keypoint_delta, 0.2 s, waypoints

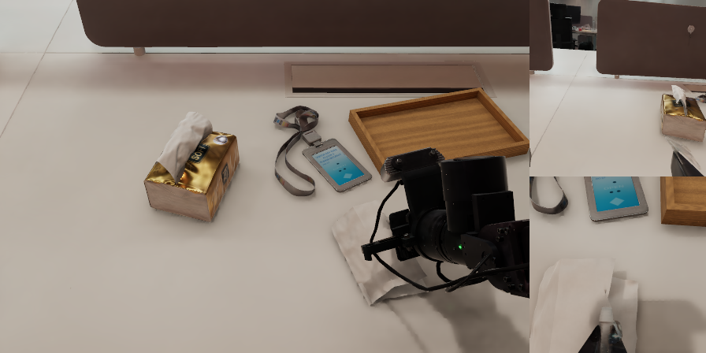R 180 565 461, -25 68 69, 94 1 34, 7. L -329 437 268, 7 -5 100, 100 -5 -8, 88. Camera 614, 0 71 70, 100 0 0

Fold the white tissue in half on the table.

R515506507504499502490499498 L500500500
